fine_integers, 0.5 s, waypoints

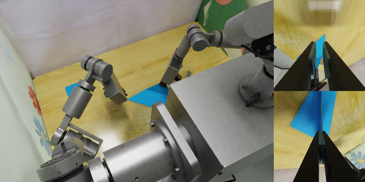R 375 -58 101, -3 37 -93, -68 67 29, 0. L 398 130 110, -1 -38 -93, 100 -1 -1, 11. Camera -123 306 992, 49 -23 -84, -43 -90 0
37534,-5836,10075,-11034,27747,5483,8,39796,12960,11029,20156,20072,-4012,1119

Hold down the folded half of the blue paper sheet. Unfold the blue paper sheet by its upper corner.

34674,-2688,12505,-11189,27281,3029,0,39627,17039,12804,20316,20265,-3577,0
